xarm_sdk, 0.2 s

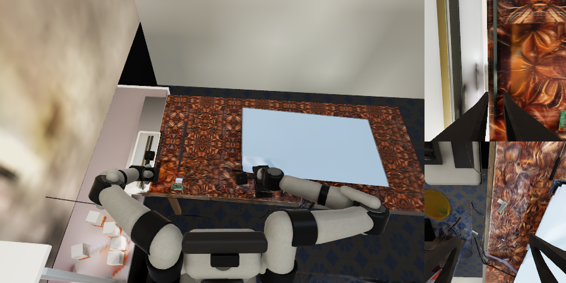R 307 -173 163, 1 1 -100, 100 3 1, 89. L 418 328 31, 38 -3 -93, -8 -100 0, 19. Camera -94 23 1205, 52 1 -86, 1 -100 -1
right.set_servo_cartesian([306.7, -173.0, 162.9, 179.4, -0.6, 91.6])
right.set_gripper_position(841)
left.set_servo_cartesian([417.5, 327.5, 30.8, -179.9, -22.3, -4.4])
left.set_gripper_position(177)

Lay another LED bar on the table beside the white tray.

right.set_gripper_position(840)
left.set_servo_cartesian([416.5, 325.6, 25.1, -180.0, -22.0, -4.9])
left.set_gripper_position(189)
